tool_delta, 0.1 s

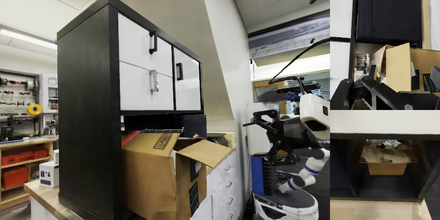R 257 84 480, -45 23 86, 21 97 -15, 88. Camera 370, 0 -4 100, 100 4 0

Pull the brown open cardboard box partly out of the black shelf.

R500499501500500500501
